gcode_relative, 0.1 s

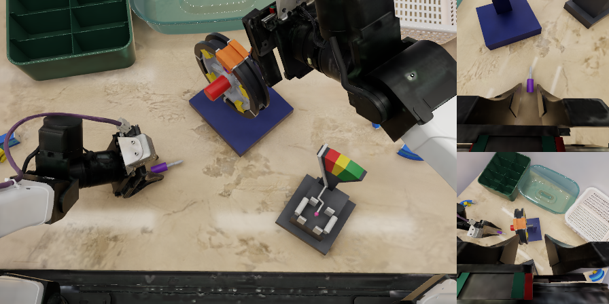R 357 -54 292, 68 49 -54, 59 -80 2, 62. L 261 144 19, 31 -82 -47, -94 -35 -2, 35. Camera -2 -2 848, 33 1 -94, 1 -100 -1

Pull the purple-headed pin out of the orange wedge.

T1 G91 G1 X2.8 Y13.5 Z-0.3 A0.9 B-1.2 C1.4 S62.1
T2 G91 G1 X-1.2 Y0.4 Z-1.1 A0.0 B0.2 C-0.1 S38.7
